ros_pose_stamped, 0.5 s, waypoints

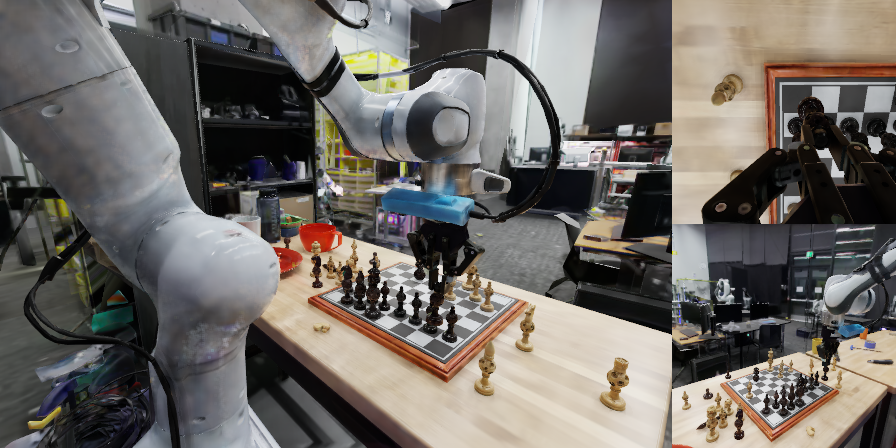R 378 -106 143, 1 1 -100, -1 100 1, 16. Camera -109 -381 387, 65 72 -24, 75 -67 0
pose: {position: {x: 0.3782, y: -0.1058, z: 0.1434}, orientation: {x: -0.005, y: 1.000, z: 0.007, w: 0.004}}
gripper: {position: 0.0162}

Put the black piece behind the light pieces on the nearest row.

pose: {position: {x: 0.3799, y: -0.1127, z: 0.1417}, orientation: {x: -0.001, y: 1.000, z: -0.001, w: 0.002}}
gripper: {position: 0.0000}
